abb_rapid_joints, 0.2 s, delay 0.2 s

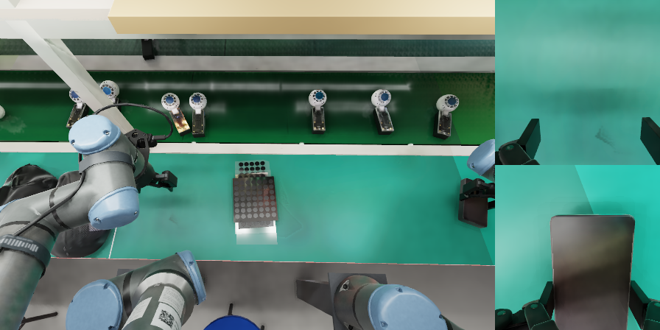R joints -126 -99 -125 -46 90 -15, 283 -673 49, -1 0 -100, -37 -93 0, 67. L joints -68 -66 -144 -60 90 17, 294 279 94, 0 0 -100, 7 -100 0, 88. Camera 79 0 758, 41 2 -91, 2 -100 -1
T_ROB_R: MoveAbsJ [-125.7,-98.8,-125.1,-46.4,90.3,-14.7], vmax, fine, tool0;
T_ROB_R: g_MoveTo 66.5;
T_ROB_L: MoveAbsJ [-68.3,-65.9,-144.1,-59.8,90.2,17.0], vmax, fine, tool0;
T_ROB_L: g_MoveTo 87.6;

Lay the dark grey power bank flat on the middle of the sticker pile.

T_ROB_R: MoveAbsJ [-111.0,-84.8,-135.7,-49.6,90.3,-4.6], vmax, fine, tool0;
T_ROB_R: g_MoveTo 26.0;
T_ROB_L: g_MoveTo 87.5;
